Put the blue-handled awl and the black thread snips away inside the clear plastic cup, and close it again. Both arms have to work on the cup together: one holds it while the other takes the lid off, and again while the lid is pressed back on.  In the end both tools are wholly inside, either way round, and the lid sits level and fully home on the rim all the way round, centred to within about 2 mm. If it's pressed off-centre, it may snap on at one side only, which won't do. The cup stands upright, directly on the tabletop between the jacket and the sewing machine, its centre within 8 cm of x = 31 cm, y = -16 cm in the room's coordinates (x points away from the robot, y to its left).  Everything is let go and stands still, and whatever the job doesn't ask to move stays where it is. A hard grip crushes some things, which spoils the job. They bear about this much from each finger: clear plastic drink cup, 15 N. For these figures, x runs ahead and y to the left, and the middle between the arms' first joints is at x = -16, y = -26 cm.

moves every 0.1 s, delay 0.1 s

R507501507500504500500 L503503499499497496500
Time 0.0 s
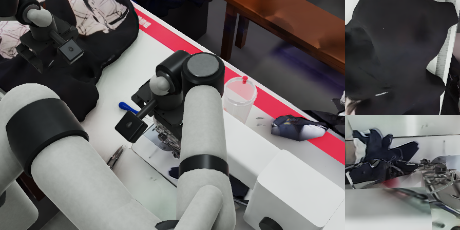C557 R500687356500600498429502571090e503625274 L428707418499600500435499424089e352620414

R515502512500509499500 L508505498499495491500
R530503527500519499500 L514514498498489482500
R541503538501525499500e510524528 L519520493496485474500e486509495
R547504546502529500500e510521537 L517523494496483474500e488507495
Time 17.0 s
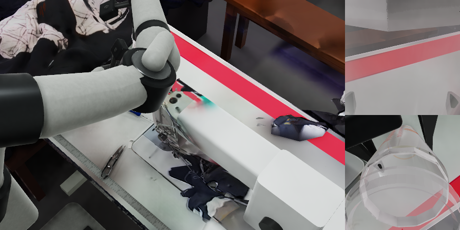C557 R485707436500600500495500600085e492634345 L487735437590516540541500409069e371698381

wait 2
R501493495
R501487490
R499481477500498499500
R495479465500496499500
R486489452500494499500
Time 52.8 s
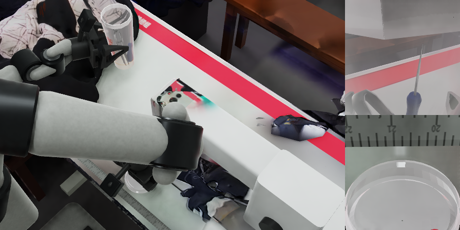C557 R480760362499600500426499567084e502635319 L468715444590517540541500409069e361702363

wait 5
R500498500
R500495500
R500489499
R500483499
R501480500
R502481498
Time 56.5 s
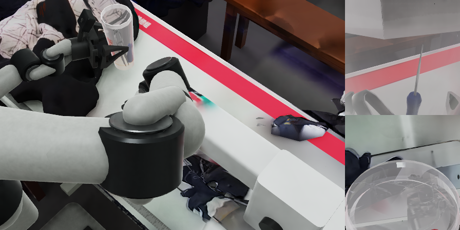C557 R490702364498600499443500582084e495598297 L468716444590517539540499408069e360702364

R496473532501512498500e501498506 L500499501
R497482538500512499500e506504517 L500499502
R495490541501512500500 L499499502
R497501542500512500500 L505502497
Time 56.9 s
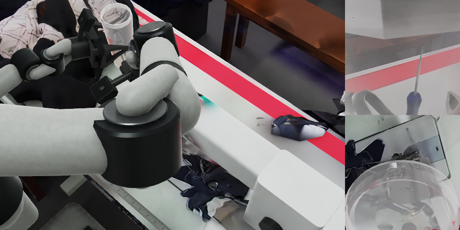C557 R488693379500600500458500591084e495598302 L468715444590517540541500409069e361702364

R501503547500513500500 L511504493
R500505551500512500500 L525509485
R498508550500512500500 L534512482
R498508550500512500500 L538514483e524503506
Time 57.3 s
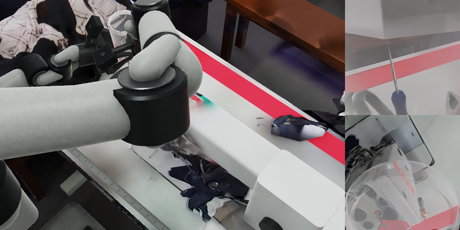C557 R489694398500600501475500597084e497603317 L477720437590518539540499408069e365702365

R498508551500512500500 L534516491500499500500e525502508
R497507548500511500500e497526538 L522523502
R496508543500509501500e495526535 L513528509
R496512538500506500500 L505528507
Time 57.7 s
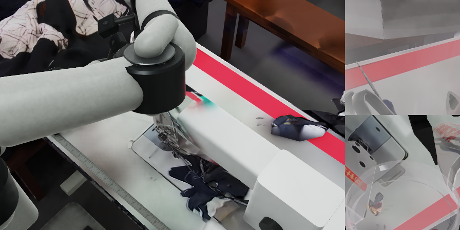C557 R488696417499600501489499599084e495611332 L487730436590518540541499409069e373703367

R498514535500505499500 L503522502
R494514534500503500500 L503510500
R493513532 L504502500
R494514527 L503499500
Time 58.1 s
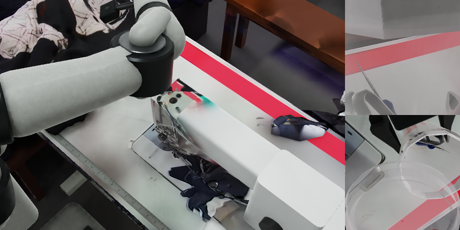C557 R487701430500600500495500600084e491619343 L487736437589518542542499409069e376703368

R493514523 L503499498
R494515515 L502499498
R494516508 L502499498
R496515503 L503499498
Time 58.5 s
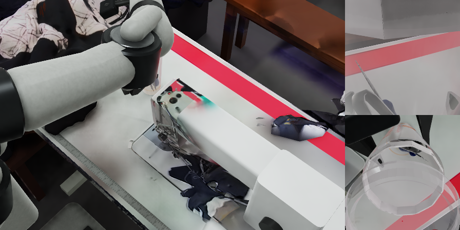C557 R485706436500600500494500600084e487624350 L487737437589518542542499409069e376703368

R498512502 L503499498
R500508502 L502500498
R501506501
R501504501
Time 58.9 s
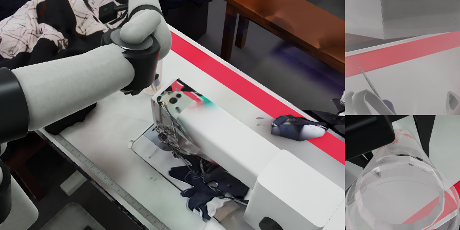C557 R484710436499600500494500600084e486627351 L487736437590518541541499409069e376703368

R501502502
R502502502
R502501501
R500501501
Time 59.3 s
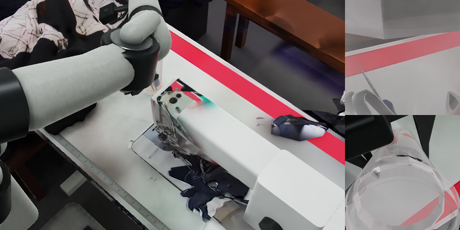C557 R485710436500600500494500600084e486627351 L487736437590518540541499409069e376703368

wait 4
R501501499
R502501498
R502503497
R503505497
R503507497
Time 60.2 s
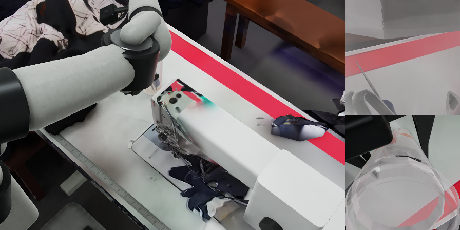C557 R485711436500600500494499600084e486627351 L487736437590518540541499409069e376703368

R502507498
R501505499
R501504499
R501502499
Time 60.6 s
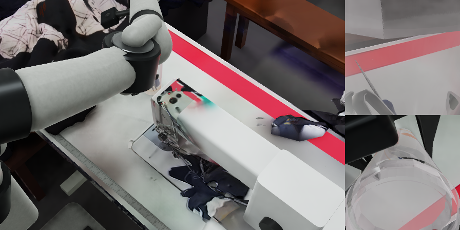C557 R485713436500600500495500600084e486629351 L487737437590518540541499409069e376703368

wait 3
R500501500
R501502500
R500504500
R500506500
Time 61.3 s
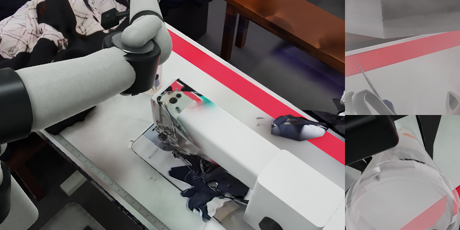C557 R485714436500600500495500600084e486629351 L487737437590518540541499409069e376703368

R500507499
R500508499
R500506500
R500506499
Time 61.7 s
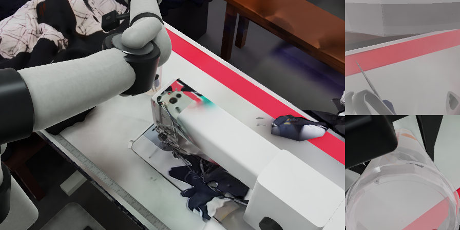C557 R485717436500600500495500600084e486630351 L487737437590518540541499409069e376703368

R500502499
R500502499
R500502499
R500502499
R500502499
R500502499
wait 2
R499501500500500500507 L500500500500500500521
R499501500500500500507 L500500500500500500521
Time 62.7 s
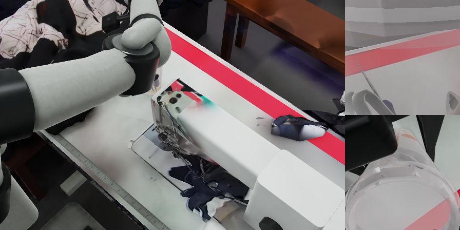C557 R485717436500600501494499600086e486631351 L487737437590518540541499409077e376703368

R500500500500500500505 L500500500500500500513
R501496502
R501496502
R500497502
R500498501
R500498501
hold
R500496501 L497500499
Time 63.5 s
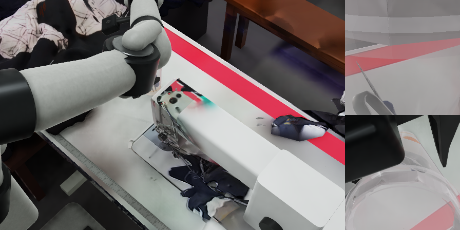C557 R485718435499600500494500600090e486631351 L487737437590518540541499409089e376703367

R500493500 L493499497
R500486500 L484499493
R501480499 L474502489
R500475499 L467503486
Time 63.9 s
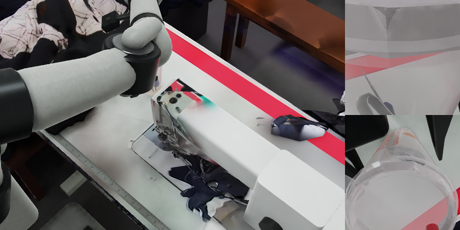C557 R485714436500600501493499600090e486629351 L484734435590516540541500409089e373703366

R501473499 L467501485
R502475499 L469490486
R502477499 L470483487
R502484498 L472476487
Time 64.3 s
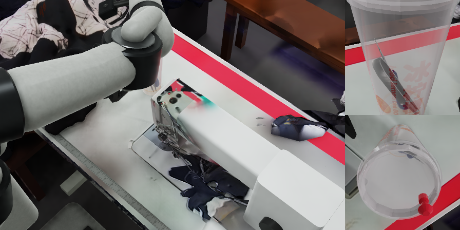C557 R485704436500600501493499600090e487624349 L472731430590517540541499409089e361702360

R501489498 L472476487
R500496498 L479484490
R500499498 L486491493e480490505
L492499498e487493508
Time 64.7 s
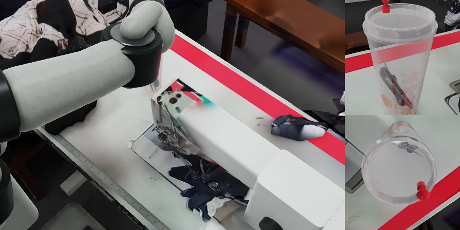C557 R486700436500600501493499600090e488621348 L464721425591517538539498408089e350699357

L494501502
L496501504
L497500504
L497500504
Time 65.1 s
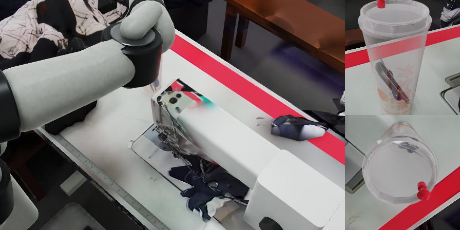C557 R486700436500600501494499600090e488621348 L463721425591517537538499408089e348697358

L497500504
L498500502
hold
hold
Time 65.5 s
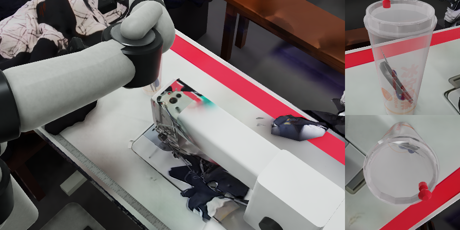C557 R486700435500600500494500600090e488621348 L463721426590517540540499408089e348697358

hold
hold
hold
hold
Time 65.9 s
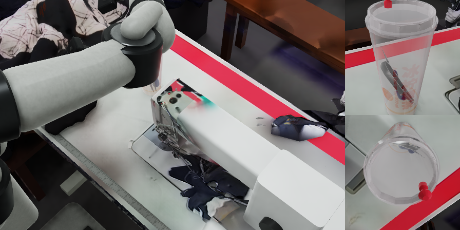C557 R486700435500600500494500600090e488621348 L463721426590517540541499409089e348697358

hold
hold
hold
hold
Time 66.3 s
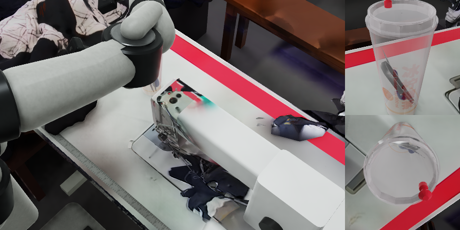C557 R486700435500600500494500600090e488621348 L463721426590517540541499409089e348697358

hold
hold
hold
hold
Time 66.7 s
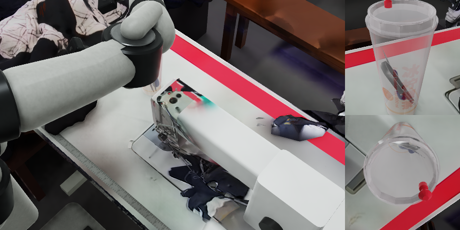C557 R486700435500600500494500600090e488621348 L463721426590517540541499409089e348697358

done
